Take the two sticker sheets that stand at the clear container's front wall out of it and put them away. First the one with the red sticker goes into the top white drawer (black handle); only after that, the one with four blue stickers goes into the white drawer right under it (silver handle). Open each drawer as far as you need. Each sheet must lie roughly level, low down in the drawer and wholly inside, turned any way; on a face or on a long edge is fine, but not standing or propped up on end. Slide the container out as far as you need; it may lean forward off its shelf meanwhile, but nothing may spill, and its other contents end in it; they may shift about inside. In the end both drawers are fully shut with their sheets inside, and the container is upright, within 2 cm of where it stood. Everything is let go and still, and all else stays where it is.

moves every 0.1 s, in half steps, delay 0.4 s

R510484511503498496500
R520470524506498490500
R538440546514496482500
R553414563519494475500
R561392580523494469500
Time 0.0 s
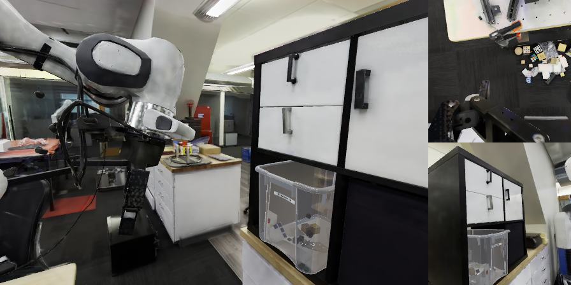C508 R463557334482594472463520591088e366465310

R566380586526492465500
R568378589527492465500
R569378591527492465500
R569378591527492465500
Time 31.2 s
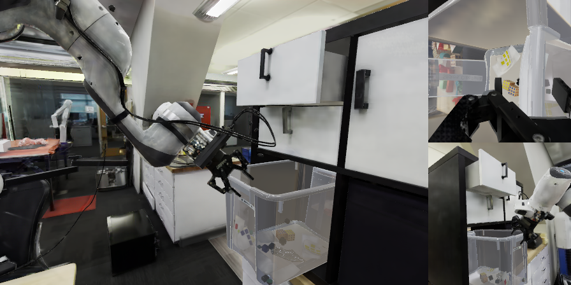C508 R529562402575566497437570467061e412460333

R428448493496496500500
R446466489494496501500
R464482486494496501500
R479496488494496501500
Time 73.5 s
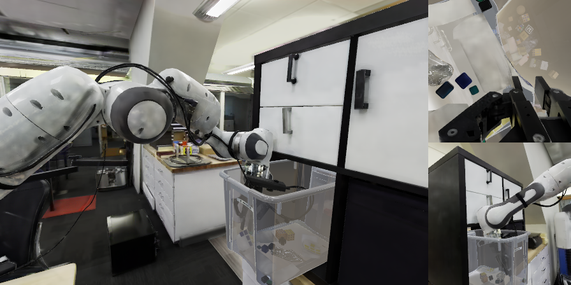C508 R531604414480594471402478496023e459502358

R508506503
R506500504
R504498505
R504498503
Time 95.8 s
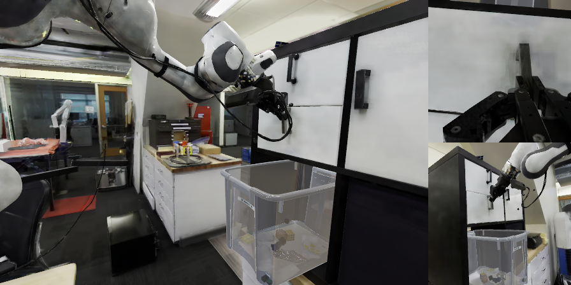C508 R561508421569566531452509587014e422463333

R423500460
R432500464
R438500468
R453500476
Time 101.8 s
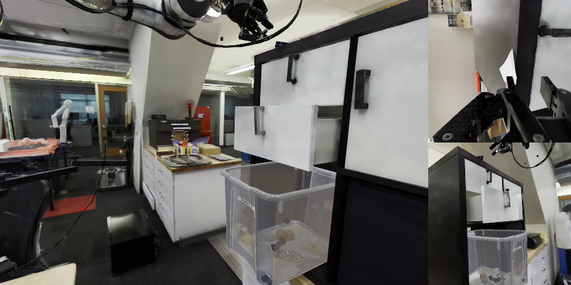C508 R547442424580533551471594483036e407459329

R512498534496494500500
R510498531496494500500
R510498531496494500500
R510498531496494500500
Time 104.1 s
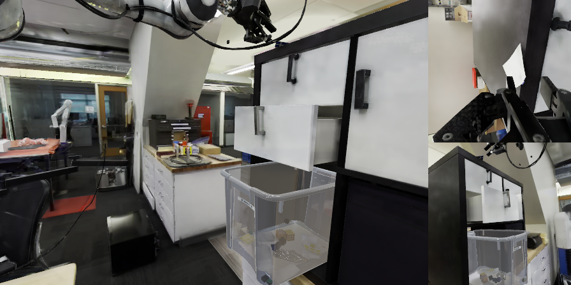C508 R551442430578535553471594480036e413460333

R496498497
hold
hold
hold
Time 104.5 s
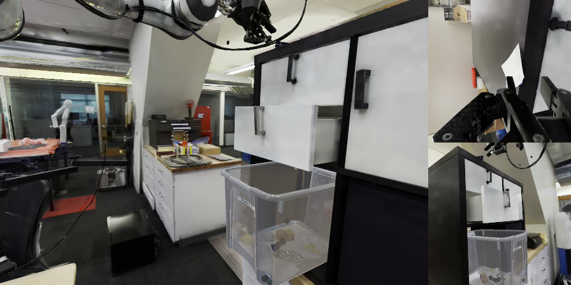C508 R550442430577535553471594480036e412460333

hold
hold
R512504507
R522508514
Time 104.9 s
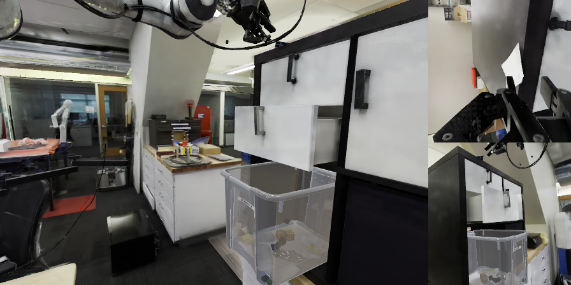C508 R550442429578535553471594480036e412460332

R529510519
R535510523
R538506524
R536498525
R536494525
R535492523
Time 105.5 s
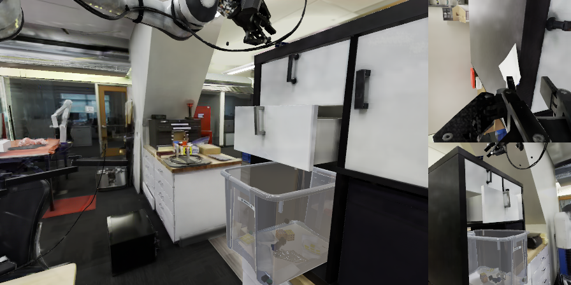C508 R551444430577536552470593479036e413460333

R536492525
R535490523
R530488521502500495464
R527488518502500495464
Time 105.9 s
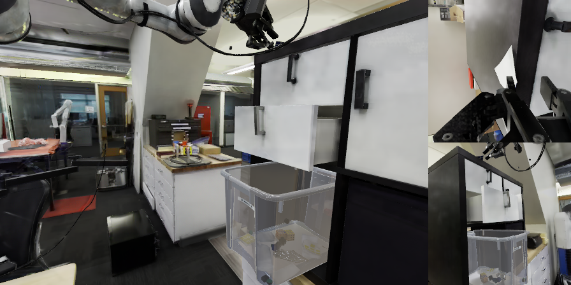C508 R553446431577537552470593479036e415461334

R523486516502500495466
R520486515502500495476
R520486513502500495486
R520488513503500496495
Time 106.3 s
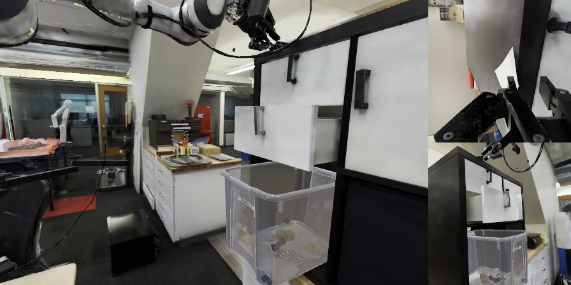C508 R555447433577537552469593479028e417462335

R517496512
R514500511
R510502506
R504504503
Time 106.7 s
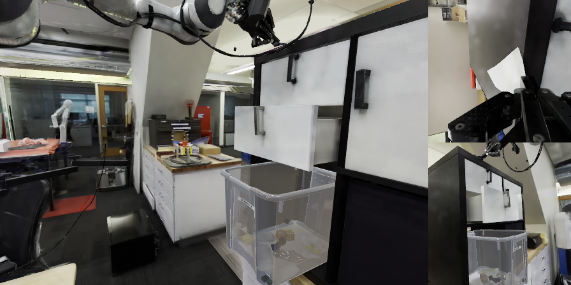C508 R556446433577536553471593480002e418462336

R498504501
R497504499
R495504498
R495504498
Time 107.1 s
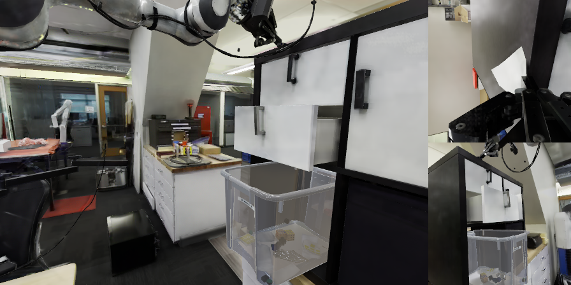C508 R558445434578534553471594481001e420463337

R495504498
R495504498
R495504498
R495504498
R496504497
R496504497
R496504497
R496504497
R496504497
R496504497
R496504497
R496504497
R496504497
R498504496
R498504496
R499504498
R501504497
R501504497
R501504497
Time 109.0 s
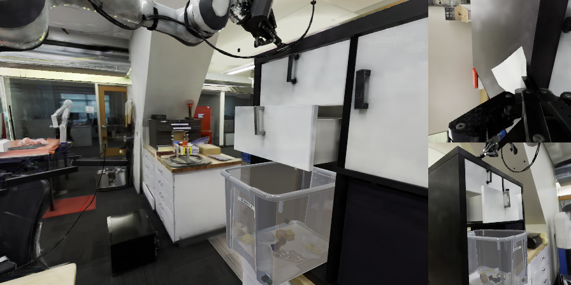C508 R558445435578534553472594480001e420463337

R489488490
R474472484
R453458472504504498499
R435444462510508493499
R431440462513510489499
R422442458522514485499
R417448458530518479499
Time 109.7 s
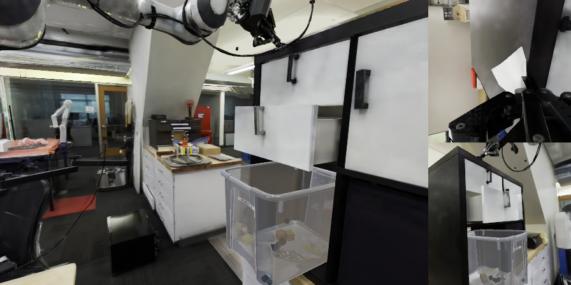C508 R556445434577535553471593480001e418462336

R428458461530518479499
R424476461533522486499
R421484460537526493499
R438502472534526510499
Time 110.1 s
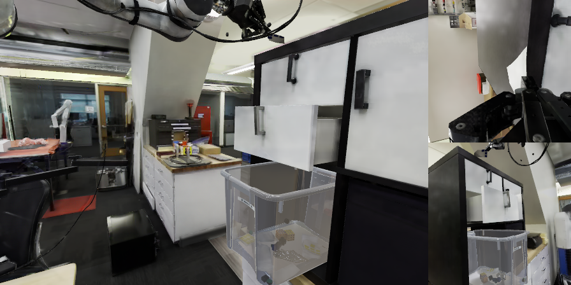C508 R546439429582531549472595486001e409460331

R457518485531524523499
R480530496524522535499
R495534504522520541499
R506534513521518543499
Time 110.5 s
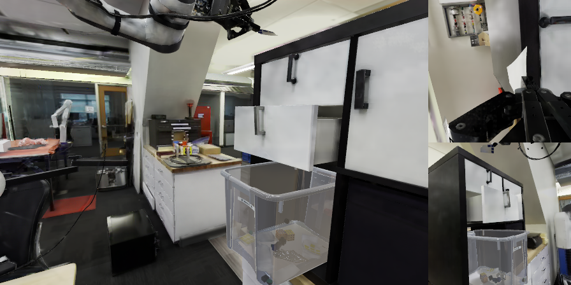C508 R536439424589522541475597502001e398458327

R510528522522518545499
R512524530522516545499
R516522539523514547499
R521524543523514547499
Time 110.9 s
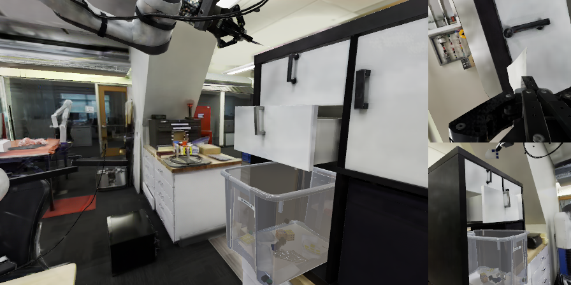C508 R531449421589535530459590515001e392458327

R527524547523514547499
R528526549524514546499
R529528550525514548499
R533536555523516547499
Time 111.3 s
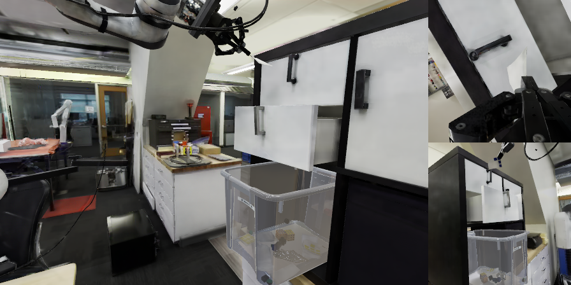C508 R530460420581555522441576526001e395458328

R538544560522516545499
R535526559518510533499
R543530561516508523499
R547534564513508518499
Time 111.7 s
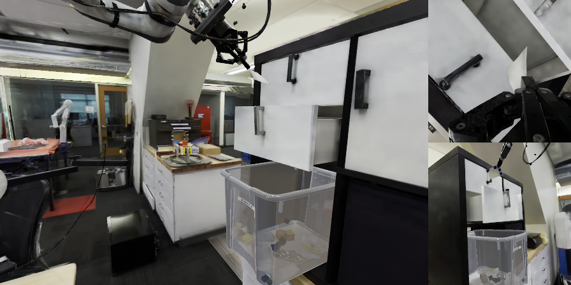C508 R531470421567572518428558538001e403459331

R549544565510510515499
R544530559510506511499
R550532558506506508499
R555536558503508505499
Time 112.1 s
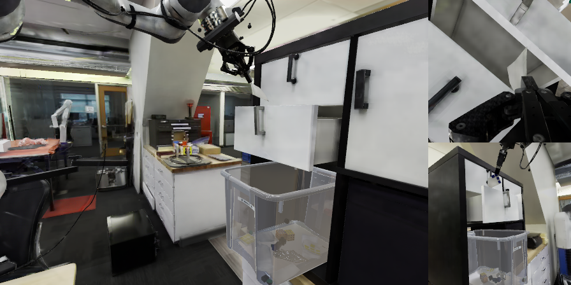C508 R533480424555582515423543546001e413461336

R560546560503510505499
R554534556504508503499
R557550554504510505499
R562570555505512506499
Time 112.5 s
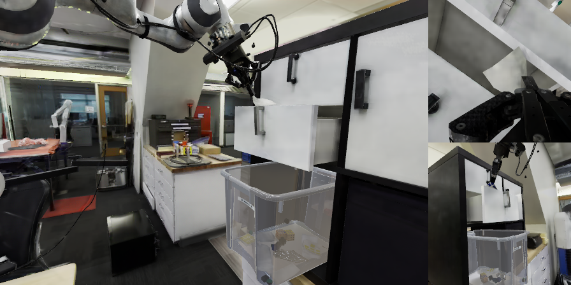C508 R536490429549586513422537550001e420463339

R561578553506512508499
R566580544513518505499
R570564535519522498499
R577536527526524490499
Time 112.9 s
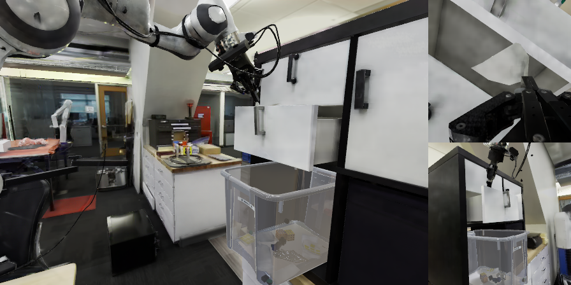C508 R541495432549587509424537554001e426467343

R500500500500500500499
R500500500500500500499
R489490501496494502499
R492492502498494501499
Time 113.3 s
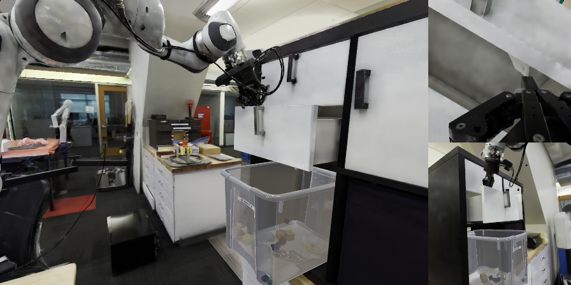C508 R546506434545589506427533560001e432470346

R494492505498494501499
R495494507498494501499
R495494507498494501499
R504492509498496496499
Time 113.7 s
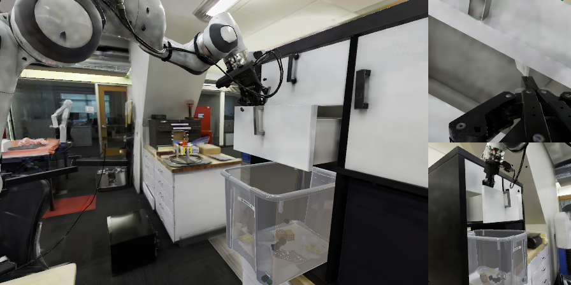C508 R547508433546589506429532563001e432470346

R516490510499498494499
R528494513499500489499
R541498516500502487499
R551508518504504485499
R557514521506504484499
R552512524506502486499
R548512526507500488499
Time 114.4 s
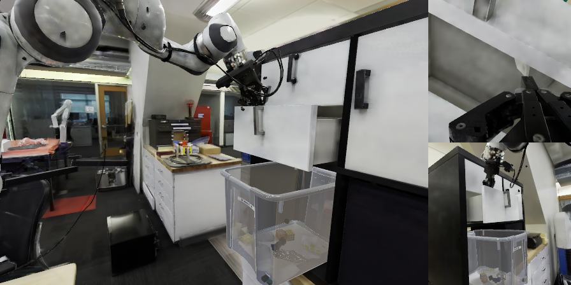C508 R548507432547588504430535563001e432470346

R542510527506500488499
R540508527506500488499
R541502529507500488499
R536494529507498488499
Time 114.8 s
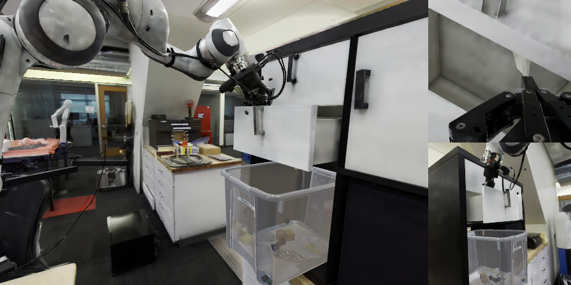C508 R552510431551586502434538565001e433471347

R536492529507498488499
R536492529507498488499
R538494528509498487499
R534494530507498488499
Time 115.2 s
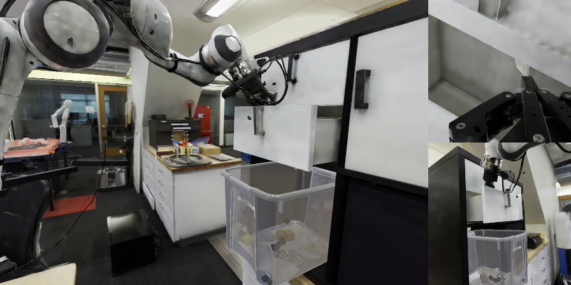C508 R555513431553585500436540565001e435472347

R530490530508498489499
R526488530506496490499
R524484531507496492499
R524484531507496492499
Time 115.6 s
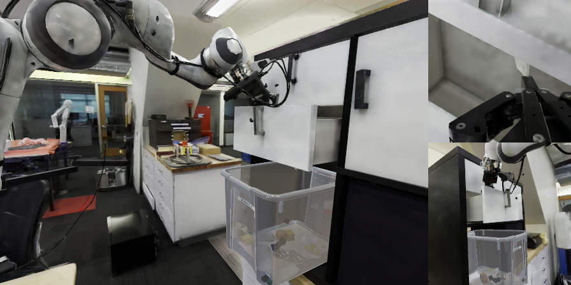C508 R557514431554584500437541566001e435472348

R523484529507496492499
R521486525507496492499
R517490521505498496499
R512492512
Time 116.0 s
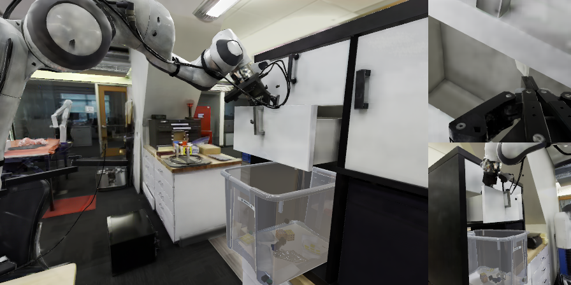C508 R557515431555583500438542566001e435473348

R508496507
R505498502
hold
hold
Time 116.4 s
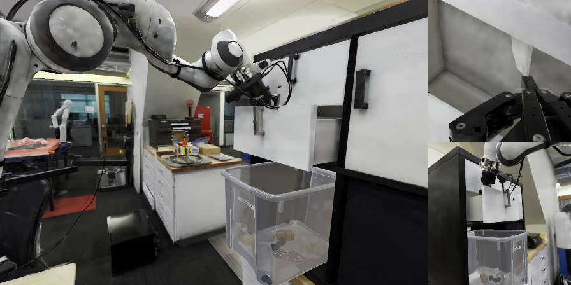C508 R559513434558582503438542566001e436473349

R496500497
R496500495
R496500495
R496500495
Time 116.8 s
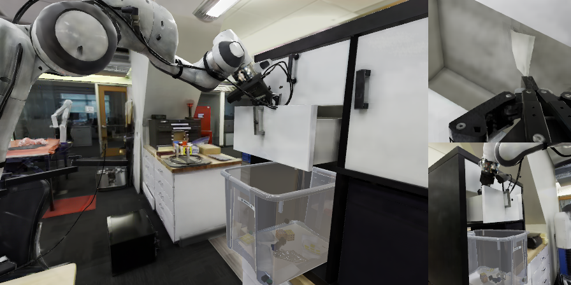C508 R561513435558581503438541567001e437474349

R496500495
R496500495
R496500495
R496500495
R496500497
R496500497
R497498499
R497498499
R497498499
R497498499500500500524
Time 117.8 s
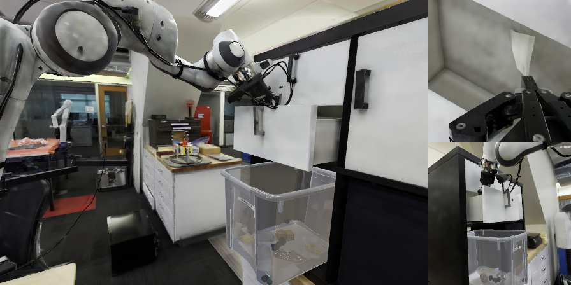C508 R561513435558581503438541567001e437474349

R497498499500500500524
R497498499500500500521
R497500499500500500512
hold
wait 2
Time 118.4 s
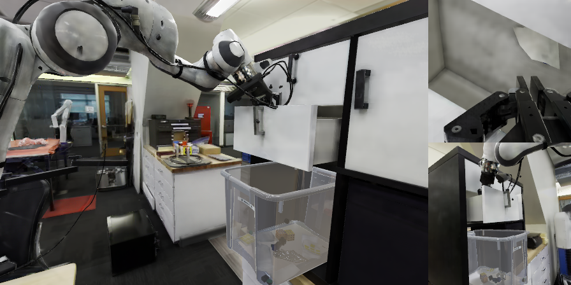C508 R561513435558581503438542567017e437474349

hold
hold
hold
hold
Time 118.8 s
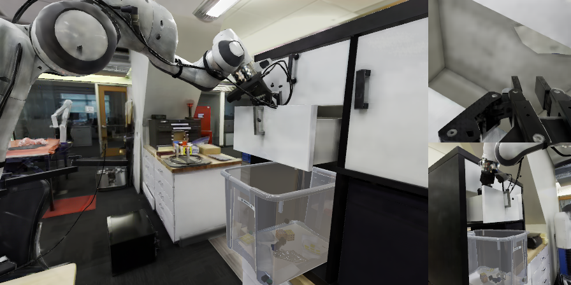C508 R560513435558581503438542567024e437474349

hold
R490488498
R479472499
R463448498
R447428497
R434414496
R427404495
R423404497
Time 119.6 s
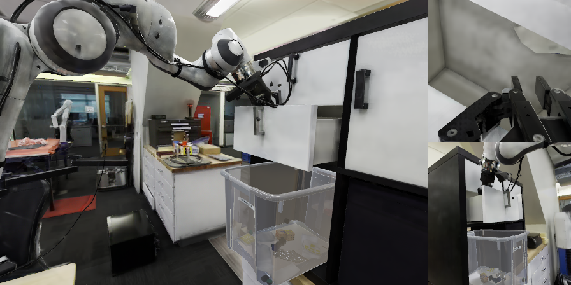C508 R559511435558581503438542567024e436473349

R423404497
R433414499
R442422504504498505500
R465450506504496505500
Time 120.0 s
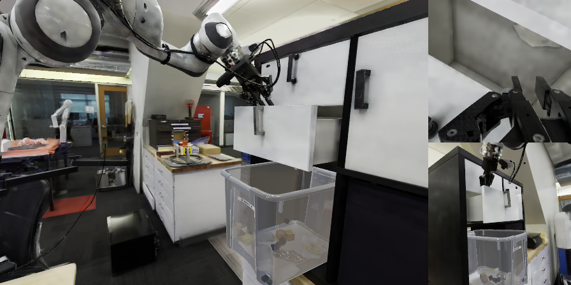C508 R550498434559580502439543567024e430470347

R485476510504496505500
R500494509503496505500
R505504511503496505500
R506504513503496505500
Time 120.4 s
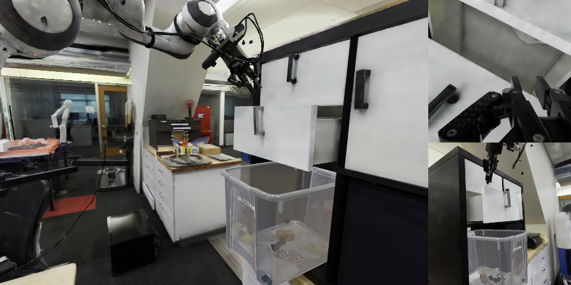C508 R539484432560580501440544567024e424466345

R506502513504498505500
R508502512504498505500
R509500509
R510500506
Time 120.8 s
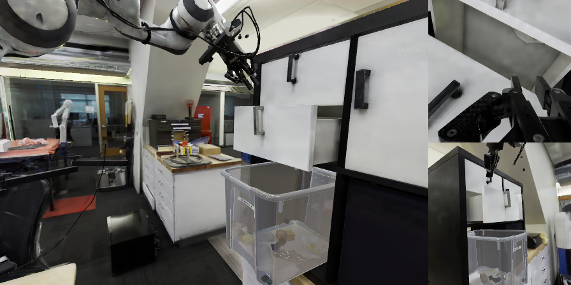C508 R537482432560580501440544567024e422466345

R506498504
hold
hold
hold
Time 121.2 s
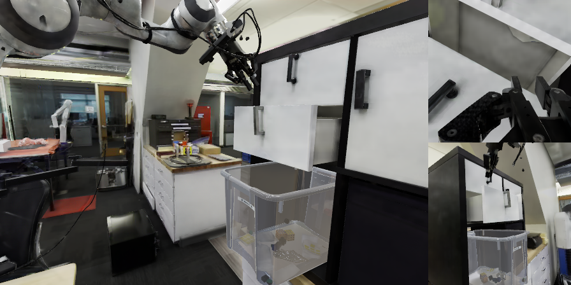C508 R538482433558581503438542567024e423466345

hold
hold
hold
hold
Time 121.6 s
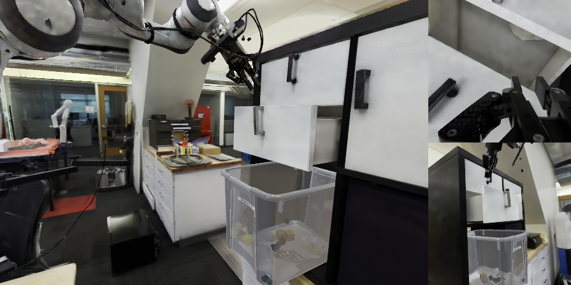C508 R539482434558581504438541567024e424467346

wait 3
R494502492504502500500
R489504487508504498500
R478508477519506498500
R467510469527508496500
R453516454538514495500
R442522439542518495500
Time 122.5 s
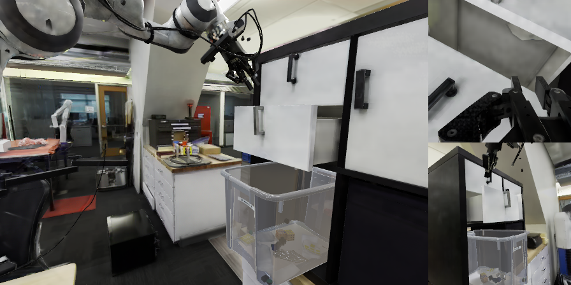C508 R538482434557582504438541567024e424466345

R432530428548520494500
R425536423550522494500
R428560424546520493500
R432582428539518494500
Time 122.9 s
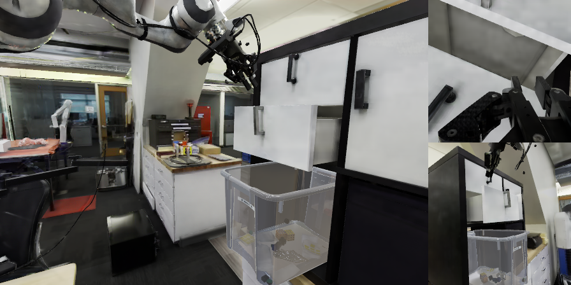C508 R536482433557581513439531573024e418463340

R439590438535516494500
R451600448529512495500
R460604455524510495500
R468594462520508495500
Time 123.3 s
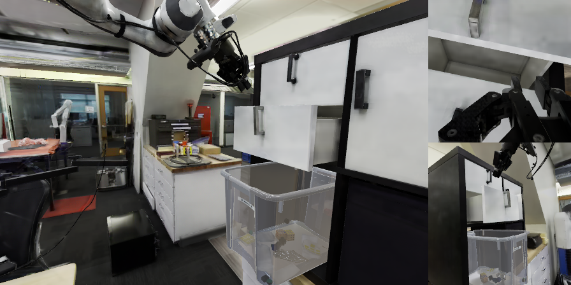C508 R529485426560575527445514582024e403459330

R495576480515508495500
R516558497512508497500
R529534506507506497500
R536522514505504497500
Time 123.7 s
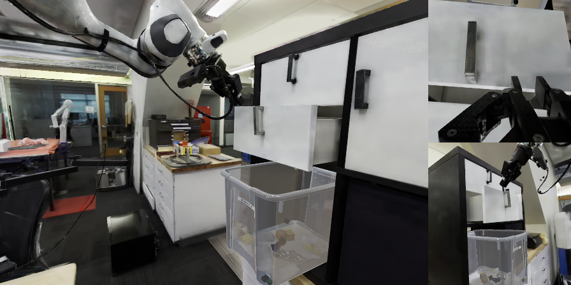C508 R524499421562570534448504585024e393458324

R536512518505504496500
R535506521505504496500
R535500521505504496500
R535500521503502496500
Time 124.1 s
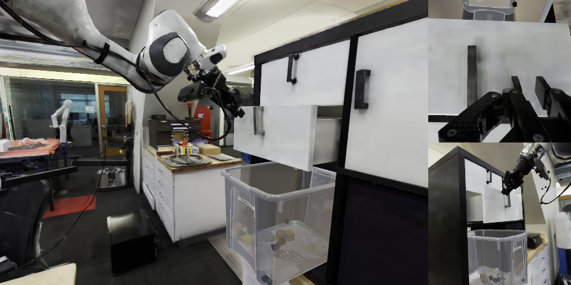C508 R525507420563569536450501587024e393458324

R536500520
R536500520
R536500520
R538500519
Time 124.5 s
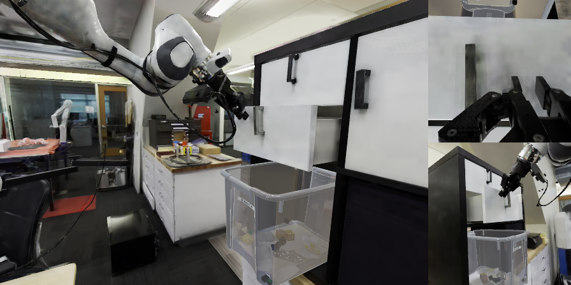C508 R528508421563569536450500587024e397458326

R543500524
R551500527
R567500537
R579500544
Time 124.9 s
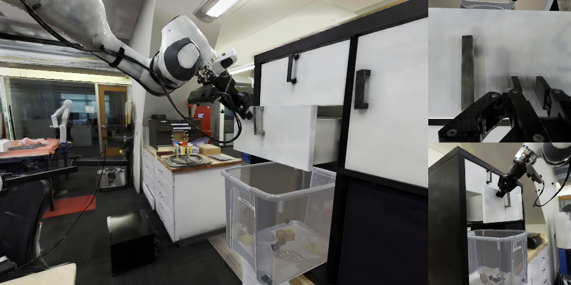C508 R532508423563569537450500587024e401458328

R591500550
R597500553
R594500552
R588500549
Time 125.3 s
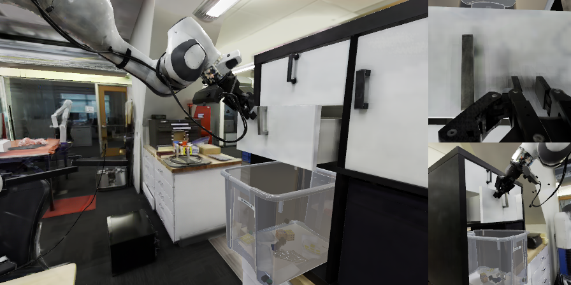C508 R536508426563569536450500586024e405459330

R575500541
R564500536
R555500531
R549500527
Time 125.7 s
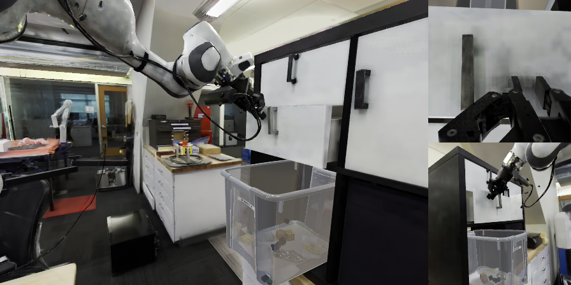C508 R546508431563569536450501586024e414461334

R546500527
R546500527
R540500523
R537500522
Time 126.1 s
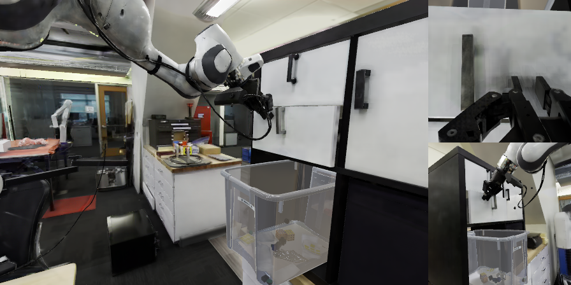C508 R553508435563568536450501586024e421463338

R535500521
R535500521
R535500521
R535500521
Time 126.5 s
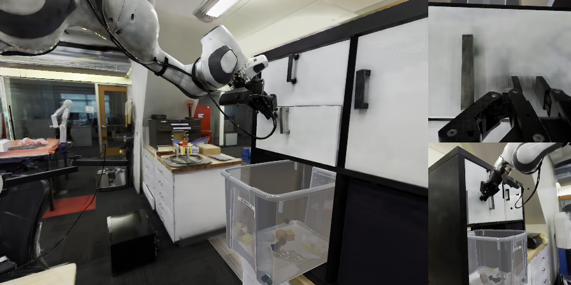C508 R556508437563569536450500586024e425465340

R535500521
R500500500500500500500
hold
hold
